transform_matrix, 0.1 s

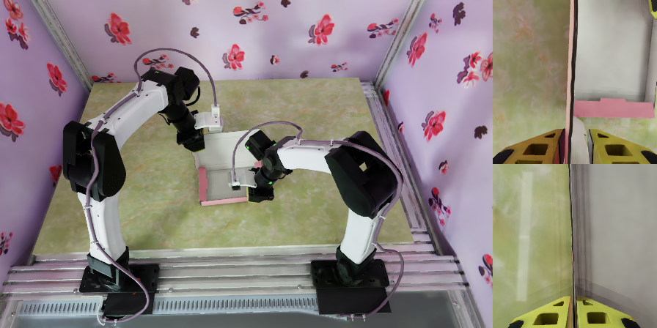R 230 -47 27, -9 41 -91, 99 9 -6, 1. L 346 93 144, -4 -32 -95, -99 -12 8, 17. Camera -181 -34 848, 54 0 -84, -2 -100 -1
right matrix: -0.055 0.994 -0.095 0.230 0.909 0.089 0.406 -0.047 0.412 -0.064 -0.909 0.027; gripper: 0.001
left matrix: 0.139 -0.989 -0.042 0.346 -0.940 -0.118 -0.320 0.093 0.311 0.084 -0.947 0.144; gripper: 0.017

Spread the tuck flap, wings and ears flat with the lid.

right matrix: -0.055 0.994 -0.095 0.230 0.909 0.089 0.407 -0.047 0.413 -0.064 -0.909 0.027; gripper: 0.000
left matrix: 0.106 -0.994 -0.025 0.348 -0.938 -0.092 -0.334 0.108 0.330 0.059 -0.942 0.147; gripper: 0.018
